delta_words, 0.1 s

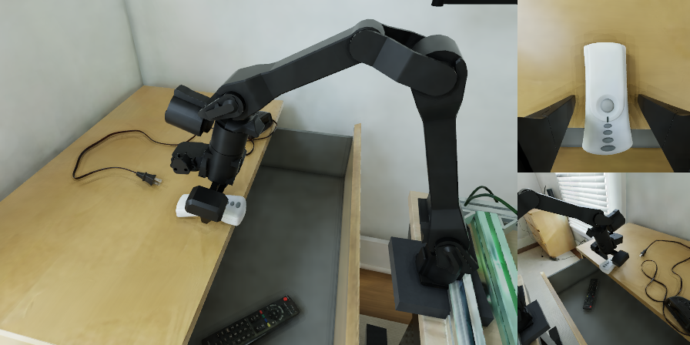R -89 448 473, -27 96 5, 19 0 98, 78. Camera 472, 0 62 79, 100 0 0

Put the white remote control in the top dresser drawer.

R left 1 down 3 tipaway 0 open 1
